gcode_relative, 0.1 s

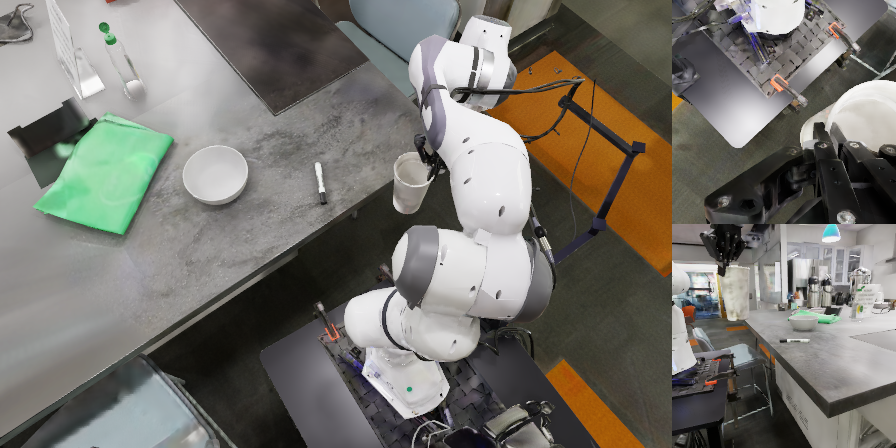R 229 -219 275, -24 39 -89, 68 72 13, 6. Camera -211 289 1305, 39 -23 -89, -52 -85 -1

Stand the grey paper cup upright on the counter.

G91 G1 X5.8 Y12.9 Z-3.3 A0.0 B0.0 C1.6 S0.0
